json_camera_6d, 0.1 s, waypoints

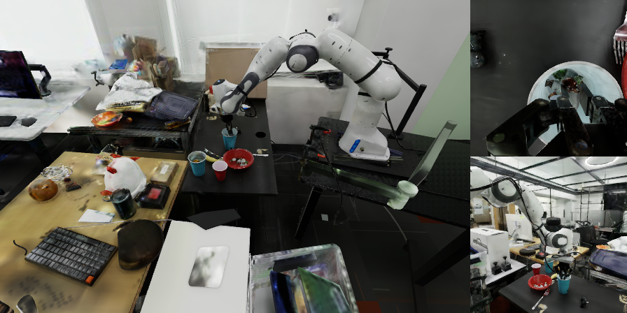R -25 -132 1444, 18 73 66, 14 64 -75, 16. Camera 926, 0 -76 -64
{"arm": {"position": [-0.025, -0.132, 1.444], "rotation": [0.973, -0.229, -0.009, 0.144, 0.641, -0.754], "gripper": 0.016}}

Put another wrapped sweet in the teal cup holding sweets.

{"arm": {"position": [-0.026, -0.131, 1.444], "rotation": [0.976, -0.218, -0.008, 0.137, 0.642, -0.754], "gripper": 0.029}}
